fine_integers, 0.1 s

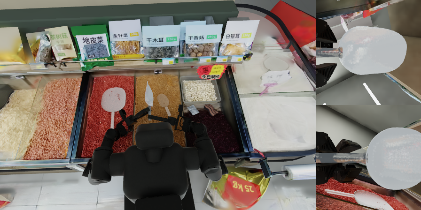R 368 13 207, 28 96 6, 41 -7 -91, 22. L 413 18 228, 30 -87 39, -40 26 88, 43. Camera -195 -9 1281, 52 -3 -85, -8 -100 -1
36751,1346,20705,-15358,-1110,-5682,2159,41334,1771,22759,11870,199,5568,4315

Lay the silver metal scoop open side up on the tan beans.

36750,1346,20705,-15358,-1110,-5681,0,41403,1975,22671,11890,215,5573,5628
